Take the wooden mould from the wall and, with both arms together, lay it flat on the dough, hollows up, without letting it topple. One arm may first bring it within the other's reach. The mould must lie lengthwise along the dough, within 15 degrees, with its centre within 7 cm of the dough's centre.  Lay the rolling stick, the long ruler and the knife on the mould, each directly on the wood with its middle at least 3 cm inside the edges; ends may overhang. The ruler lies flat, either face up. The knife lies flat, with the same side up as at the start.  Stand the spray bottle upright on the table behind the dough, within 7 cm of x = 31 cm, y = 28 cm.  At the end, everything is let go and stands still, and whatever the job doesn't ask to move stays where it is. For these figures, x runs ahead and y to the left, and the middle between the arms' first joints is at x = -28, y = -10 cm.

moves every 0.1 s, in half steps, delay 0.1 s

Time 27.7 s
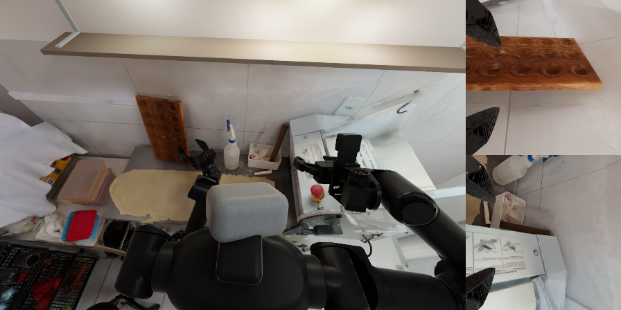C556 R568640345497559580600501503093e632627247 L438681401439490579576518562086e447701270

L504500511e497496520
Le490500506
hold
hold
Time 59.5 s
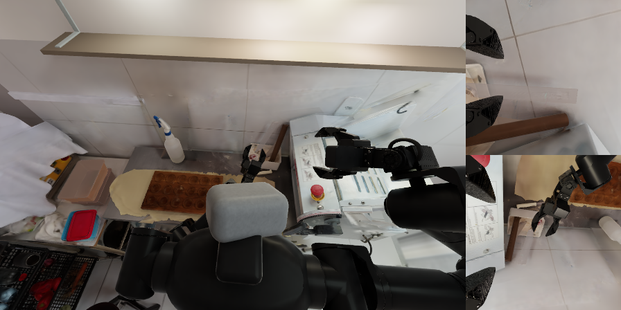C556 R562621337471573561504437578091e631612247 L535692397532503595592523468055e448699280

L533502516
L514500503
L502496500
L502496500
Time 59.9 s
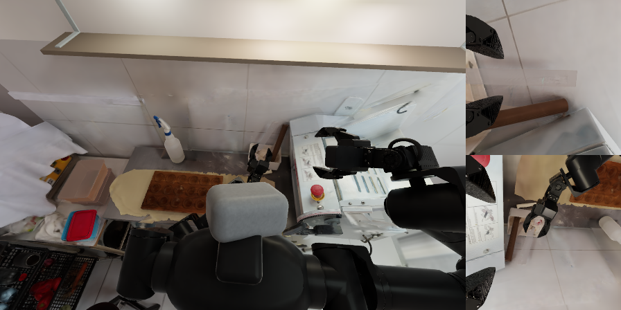C556 R562621337471573561504437578091e631612247 L539693399532502595592524468055e451697284

L502494500e494498509
L502494500e494498509
hold
hold
hold
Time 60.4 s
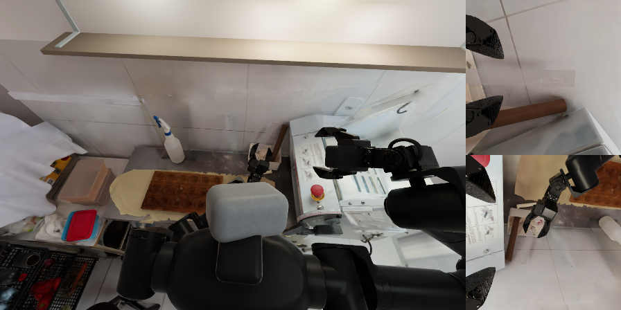C556 R562621337471573561504437578091e631612247 L539692399532501595592524468055e451696287

hold
L508502520
L513502542502502499500
L518500557e512474554
L517504561502500500500e515466561
L518498555
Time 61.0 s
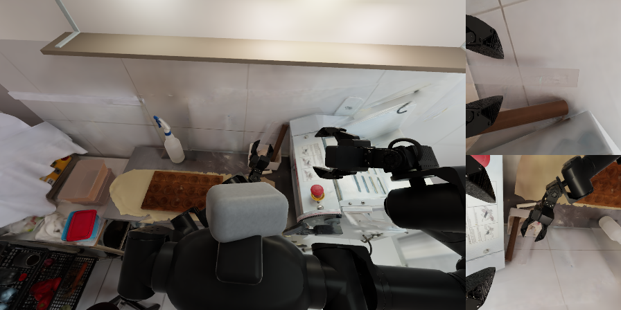C556 R562621337471573561504437578091e631612247 L543693409534499594592524468055e453693293

L516500545
L509498525
L502498509
hold
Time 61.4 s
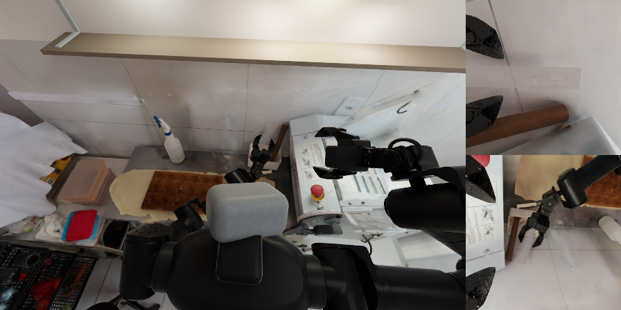C556 R562621337471573561504437578091e631612247 L545693414534499594591524468055e455689299

hold
hold
hold
L500500500500500500463
L500500500500500500463
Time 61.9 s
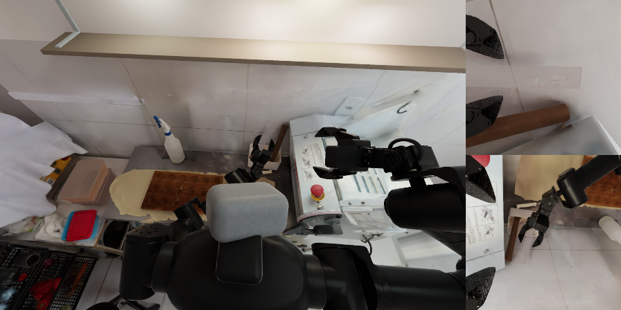C556 R562621337471573561504437578091e631612247 L545693414534499594591525468047e456689299

L500498500500500500472
L500500500500500500488
L500500500500500500488
L500500500500500500488
L506472499
L514444501
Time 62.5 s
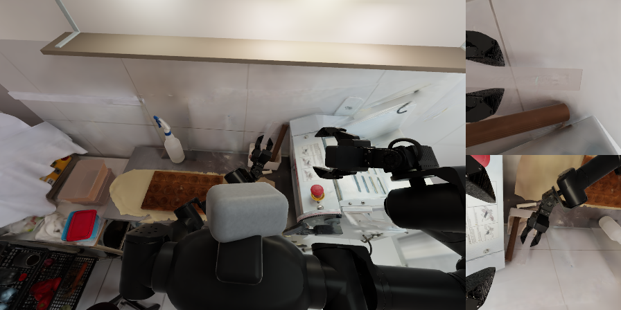C556 R562621337471573561504437578091e631612247 L545693414533500594591525468031e455689300

L515410495e494478534
L514398491500500500490e493474537
L506392481498500501490
L500400473494498501490
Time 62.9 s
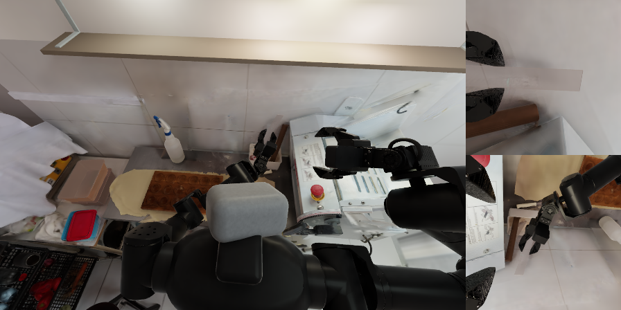C556 R562621337471573561504437578091e631612247 L547676412533504594591525467031e455684305

L491420477494498501490
L492434480496498501490e493474529
L492466492e490480524
L498482500
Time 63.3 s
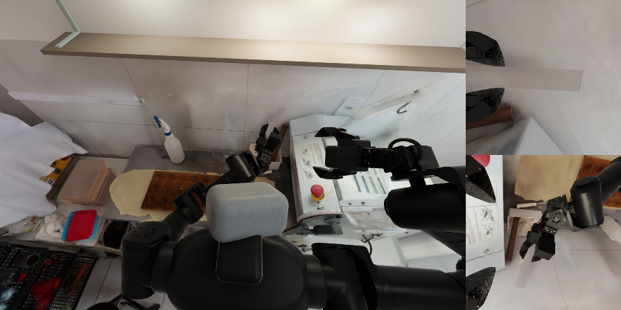C556 R562621337471573561504437578091e631612247 L546663408531507595592524468031e455681309

hold
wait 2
L483504494496500499490
L468506488492500498490
L432518476486498497490
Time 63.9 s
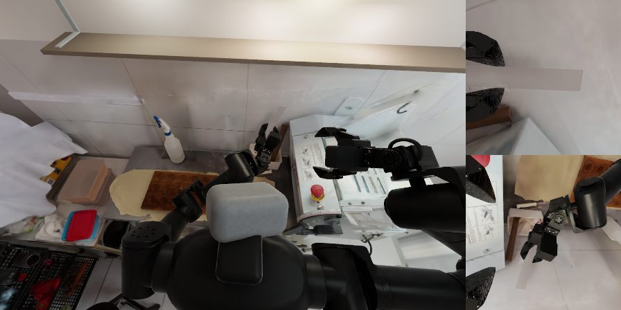C556 R562621337471573561504437578091e631612247 L543664407532510594591524467031e451682309

L406528464481498496490e424522482
L385538457477496495490e414526472
L376536457479494495490
L378542451475494494490
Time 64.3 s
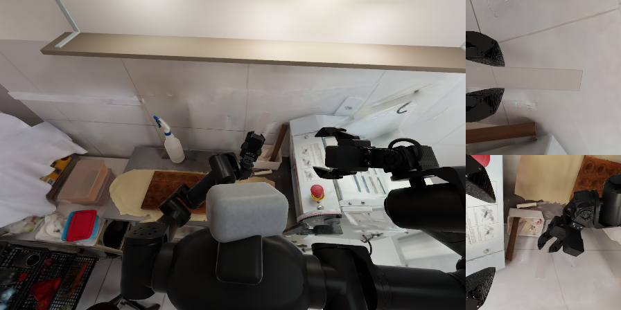C556 R562621337471573561504437578091e631612247 L523672398531525592592515465031e439687303

L376544451472494496490
L373540454474492496490
L373540454474490496490
L373542454472488498490
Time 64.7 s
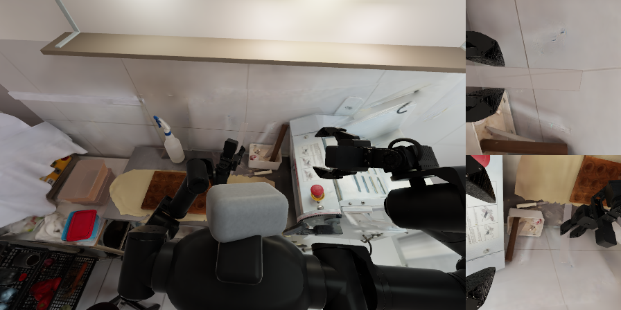C556 R562621337471573561504437578091e631612247 L499682386529543586594506466031e428692293

L371540456472488498490e443502464
L372540458470488497490e414486472
L365546461471486502490
L367546461469486501490
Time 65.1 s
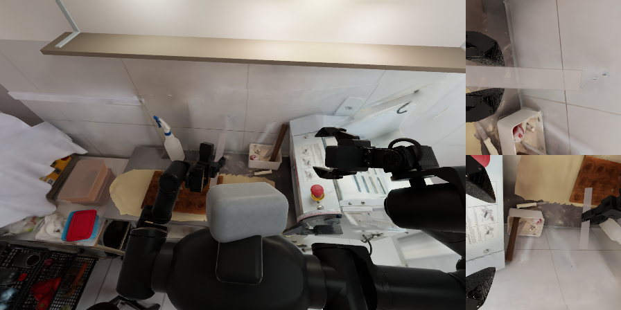C556 R562621337471573561504437578091e631612247 L475691376524560576596498471031e414690285

L368548459467486501490e372442460
L364548465467484503490e364424458
L363550460466486506490
L366548465464486504490
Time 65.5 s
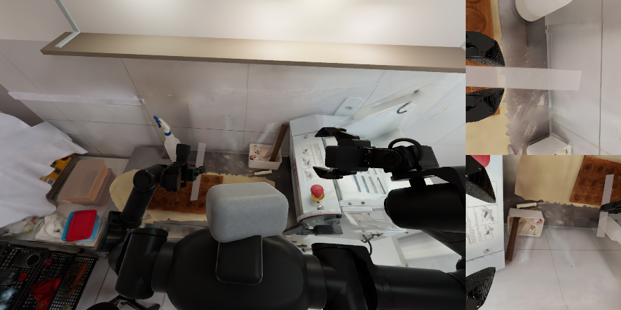C556 R562621337471573561504437578091e631612247 L449701367518577561598492480031e392678278

L366546469464484504490e409402467
L365548473462482506490e413386478
L358548473461482507490
L365550479462482506490
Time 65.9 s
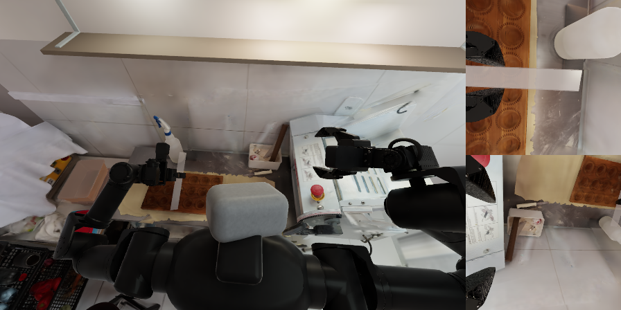C556 R562621337471573561504437578091e631612247 L427709361512590542599491491031e378662274

L372548485462484506490e471412528
L389548493466484506490e486432544
L394550498469484509490
L443552499481492504490
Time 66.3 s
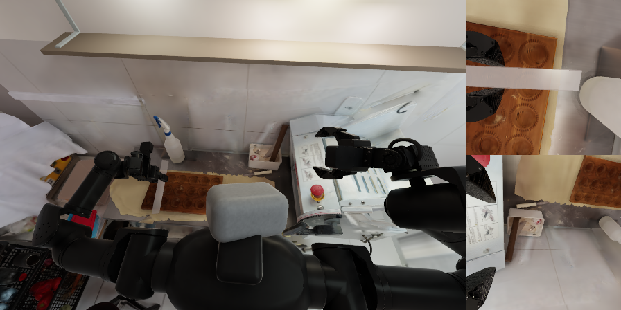C556 R562621337471573561504437578091e631612247 L399720358504599516600495506031e374650279

L483550504492496498490
L501538502
L502526500e498494501
L502510500500500500518e494486499
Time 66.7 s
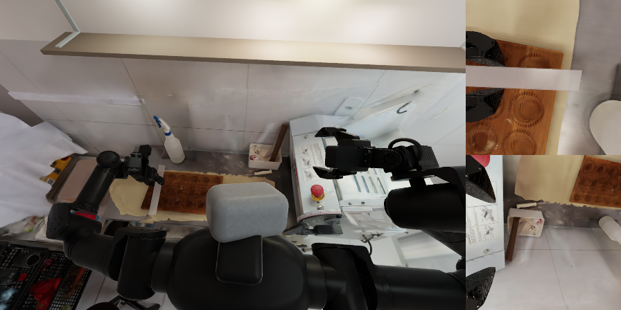C556 R562621337471573561504437578091e631612247 L398729358505599512600494508031e376652283

L496500499500500502518
L501498502500500500515
L501500502500500500506
hold
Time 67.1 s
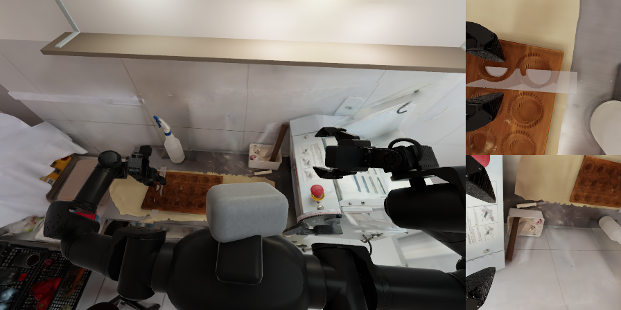C556 R562621337471573561504437578091e631612247 L397729358504599512600496507047e376651284

hold
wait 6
L500468500
L500436500
L510426510
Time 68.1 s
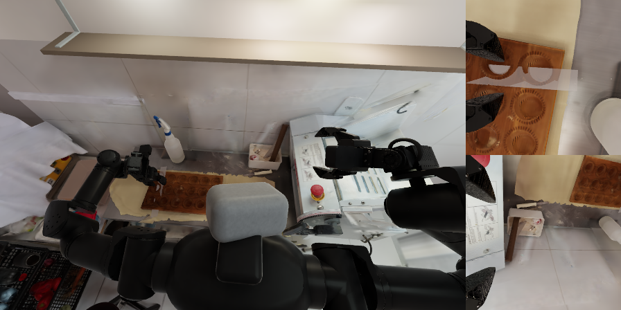C556 R562621337471573561504437578091e631612247 L398723358505599511600495507047e375649284

L524434514502502500500
L568450526504510499500
L600458539506512499500e519500543
L632470543510516494500e526506549
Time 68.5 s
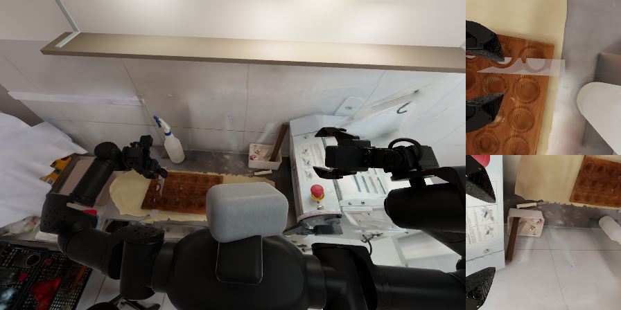C556 R562621337471573561504437578091e631612247 L410712363506599513600494503047e377647289

L628472540511516496500
L631476536513516497500
L637476536516514493500
L636476533520514494500e533508543
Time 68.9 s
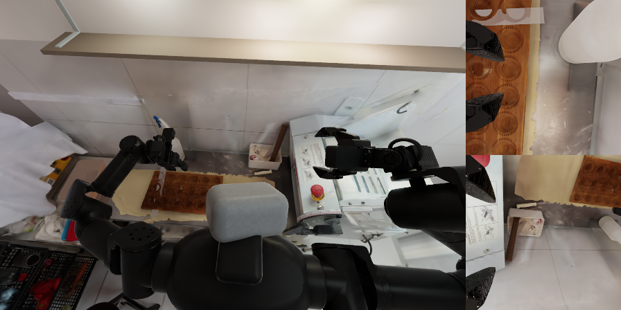C556 R562621337471573561504437578091e631612247 L436707371510597522599492493047e384650299

L636474531520516494500e533500543
L631472528522516495500
L635472527523514491500
L639472522525514491500
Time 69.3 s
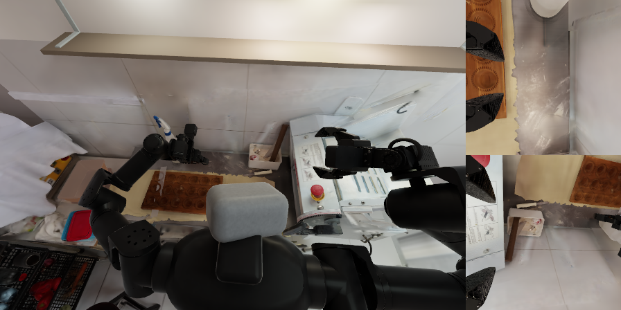C556 R562621337471573561504437578091e631612247 L462702378516592536598490482047e392653307

L639470522527514492500e549510538
L640468518527516490500e549506536
L633466518529516490500
L638466515529516488500
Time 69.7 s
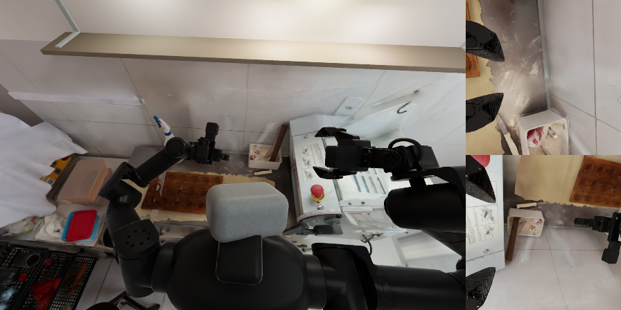C556 R562621337471573561504437578091e631612247 L490695384526582552595489470047e403657315

L639464513529516488500
L637466513529516488500
L637464513529516488500
L634466515529516488500
